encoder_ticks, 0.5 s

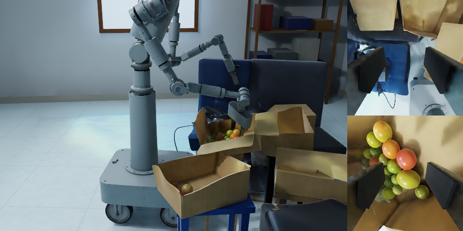R joints 144 -89 -100 -49 32 79 -40, 539 -120 232, -3 44 -90, 67 -66 -34, 62. L joints -109 -97 119 -120 19 98 -21, 541 300 421, 40 1 -92, 1 -100 0, 59. Base. Head -24 71. Camera 396 -2061 1027, -11 93 -34, 99 11 0
3682,1031,908,1488,2414,2947,1590,62,812,948,3398,682,2261,3158,1807,59,0,0,2048,1775,2855

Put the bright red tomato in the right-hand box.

3696,1015,904,1561,2414,2886,1560,57,811,948,3398,682,2261,3158,1807,57,0,0,2048,1776,2855
